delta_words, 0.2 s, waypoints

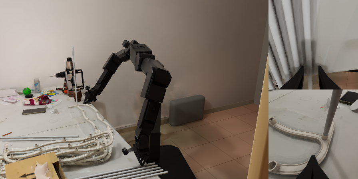R -409 885 2109, -59 45 -68, -76 -2 65, 0. L 38 884 1275, 1 100 1, -30 -1 95, 25. Base. Camera 910, 0 34 94, 100 0 0

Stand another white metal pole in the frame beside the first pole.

R right 6 down 6 away 1 tipaway 1 ccw 1 tipright 1 L left 1 down 6 close 1 B500500500
